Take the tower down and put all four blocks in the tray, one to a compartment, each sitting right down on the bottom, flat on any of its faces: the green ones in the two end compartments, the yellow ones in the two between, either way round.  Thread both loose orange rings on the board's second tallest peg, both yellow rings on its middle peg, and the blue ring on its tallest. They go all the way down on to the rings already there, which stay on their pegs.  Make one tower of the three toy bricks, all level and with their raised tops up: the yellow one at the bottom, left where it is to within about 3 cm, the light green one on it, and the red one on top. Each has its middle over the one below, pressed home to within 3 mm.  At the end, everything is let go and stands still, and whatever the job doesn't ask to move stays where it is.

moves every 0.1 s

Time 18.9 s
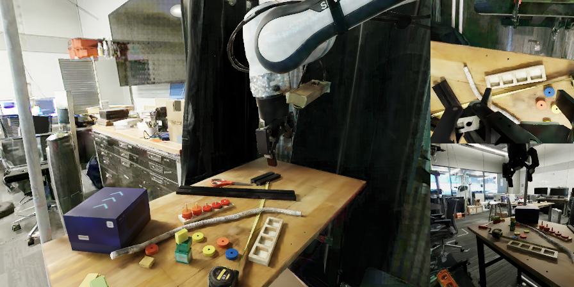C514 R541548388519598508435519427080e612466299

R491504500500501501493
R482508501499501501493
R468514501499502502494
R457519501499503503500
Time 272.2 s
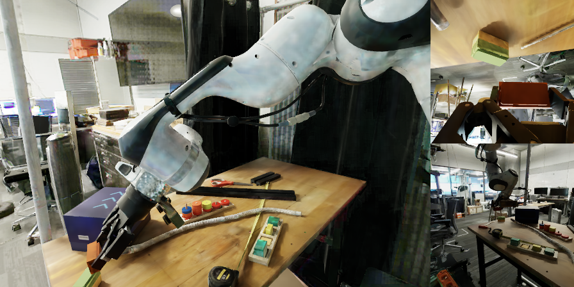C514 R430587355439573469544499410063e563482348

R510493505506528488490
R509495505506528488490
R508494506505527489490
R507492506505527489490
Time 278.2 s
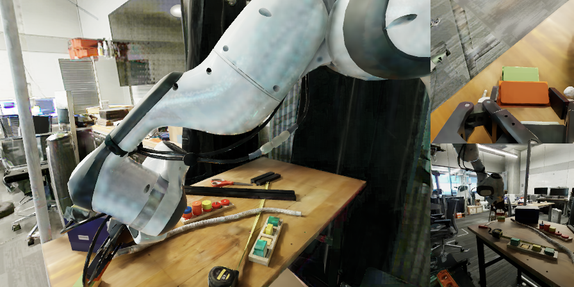C514 R426598362438578501502501600063e546485320

R490507504501502502490
R491506504501502502490
R492503504
R493501503
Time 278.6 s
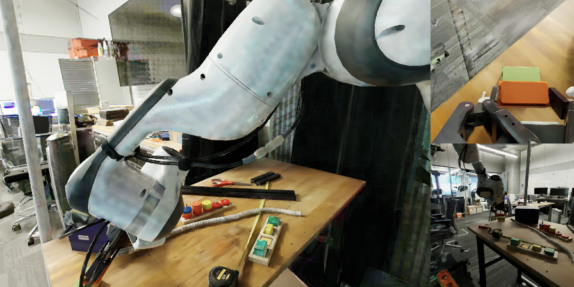C514 R425600362437578502503501600063e544486320

R493499503
R494498503
R494498503
R495498503
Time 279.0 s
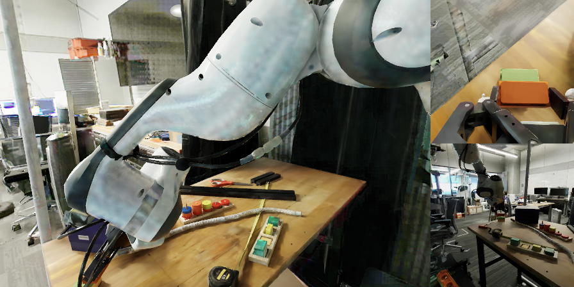C514 R424600363436577502504500600063e544487321

R496499502
R498500501
hold
hold
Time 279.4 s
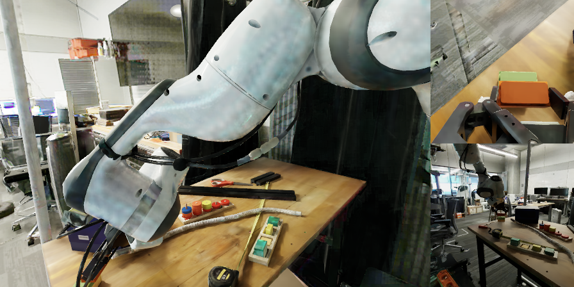C514 R423600363436577503504500600063e543487321

hold
hold
hold
Re501499500
Re501499500
Re501499500
Re501499500
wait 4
R497500500
R493501500
R490501500
R487503500
R485505500
R484506500
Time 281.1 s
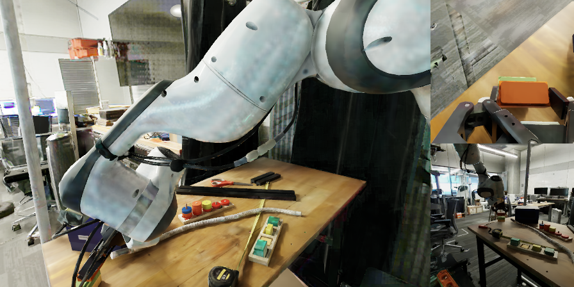C514 R420599364435576503503499600063e542488321

R484507499
R483507499
R487506499
R490506499
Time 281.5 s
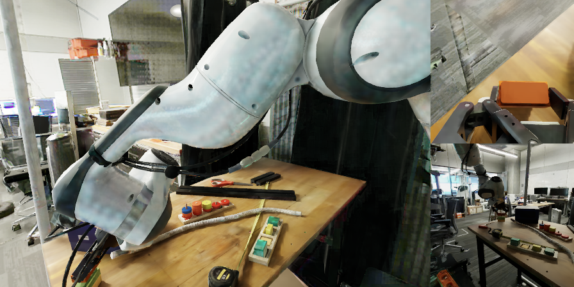C514 R417600364435576503504499600063e541490321

R494505499
R496505499
R496504499
R497504499
R497504499
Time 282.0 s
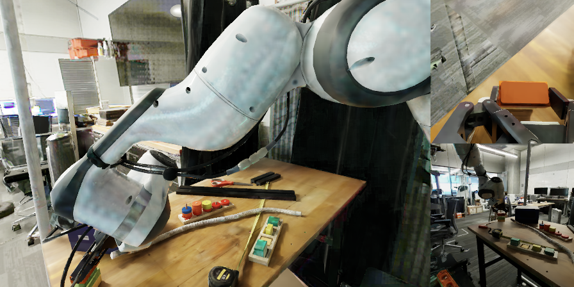C514 R417600364435576503504499600063e540491321

R497504499
R497504498
R498504497
R498503498
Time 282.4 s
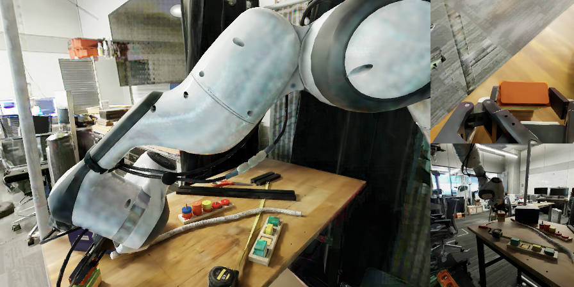C514 R416602363436577503504499600063e539492320

R499502499
hold
hold
R501500500
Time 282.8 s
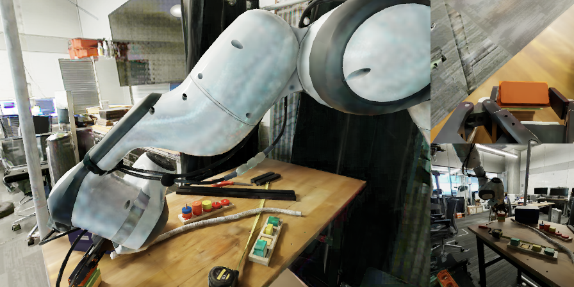C514 R416602363436577503504500600063e539492320

hold
R501501500
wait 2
R501502500
R501502500
R501502500
hold
R500501500
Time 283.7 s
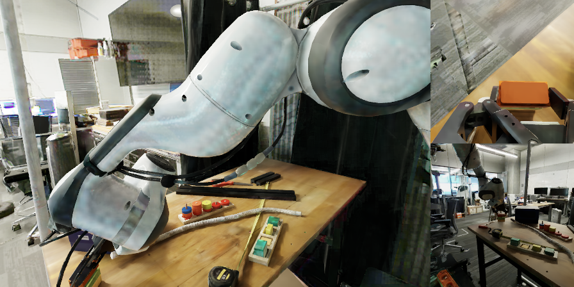C514 R416603363436577503504500600063e538493320

hold
R500501500
hold
hold
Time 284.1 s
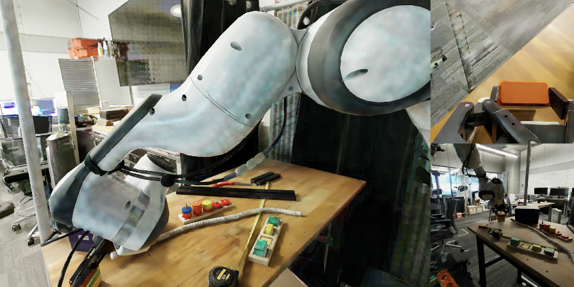C514 R416603363436577502504500600063e538493321

R499501500
hold
hold
hold
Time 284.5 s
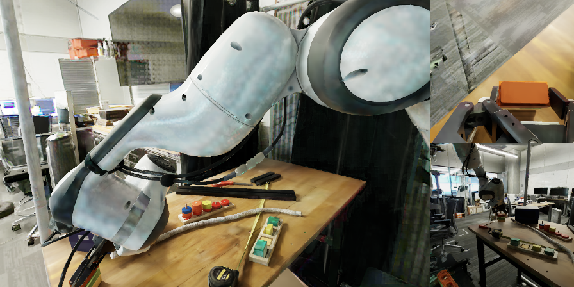C514 R416603363436577502504500600063e538493321

R499502501
R499502501
R499502501
R500502501
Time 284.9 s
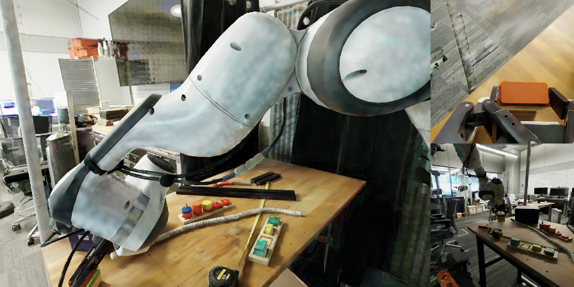C514 R416603363436577502503500600063e538493321

R500503501
R501503501
R501503501
R501504501
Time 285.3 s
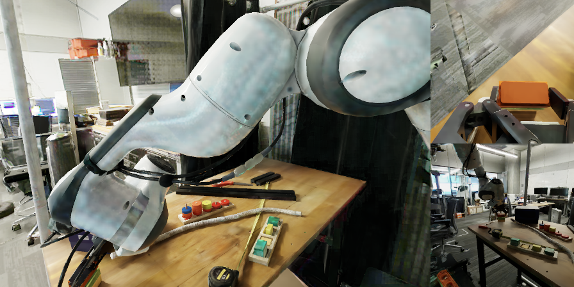C514 R416603363436577502504500600063e538493321

R501504501
R501504501
R502507501
R503510500
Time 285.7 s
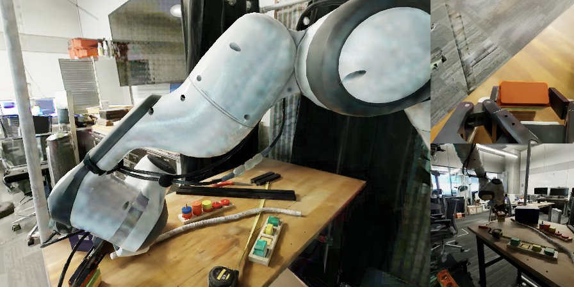C514 R416603363436576503504500600063e538493321

R504512499500500498490
R504514499
R505517499500500497490
R506519498499500497490
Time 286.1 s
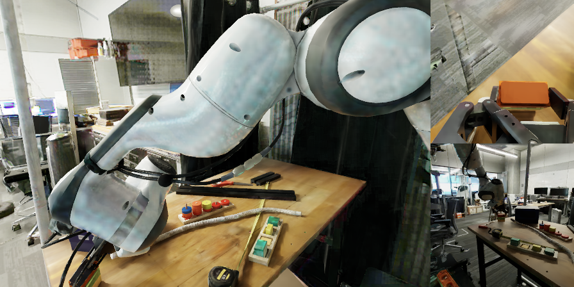C514 R416604363436576503504500600063e538493321

R507522498499500496490
R507521498499500496490
R509523498499500496490
R510526497499500495490
R511529497499499495490
R512531497499499494490
R513534497499499494490
R514537496499499493490
R500500500500500500490
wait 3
R500500500500500500514
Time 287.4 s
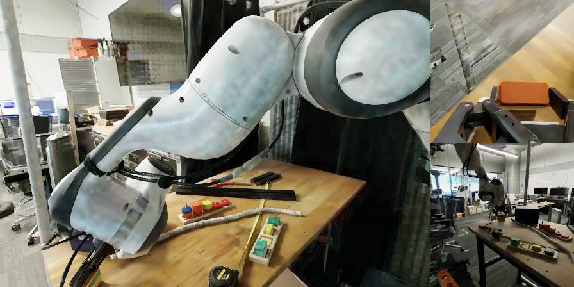C514 R416604363436577503504500600064e538494321

R500500500500500500512
R500500500500500500512
R500499500500500500507
R499495500
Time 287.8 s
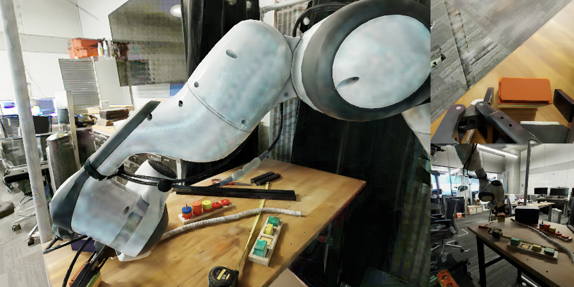C514 R416606364436577503504500600076e537494321

R498493500
R498493500
R500495499
R501496499
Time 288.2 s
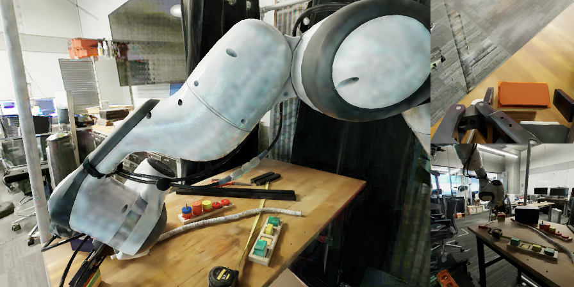C514 R415605364436577503504500600076e537494321

R502497499
R502498499
R502498499
R503498499
R503499499
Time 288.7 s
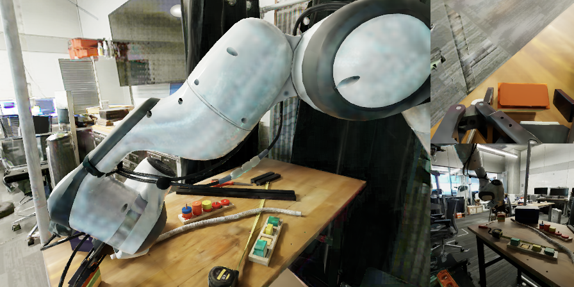C514 R415604364435576503504500600076e537494321

R503500499
R503501499
R503501499
R503501499
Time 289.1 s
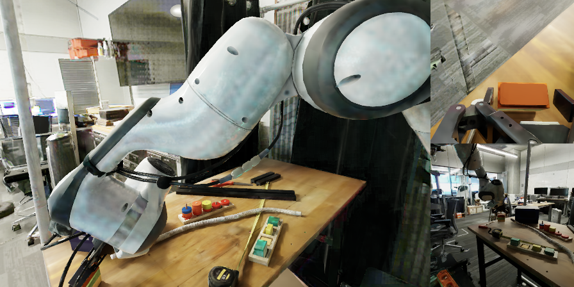C514 R415604364436576503504500600076e538494321

R502501499
hold
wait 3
R500494499
R501489499
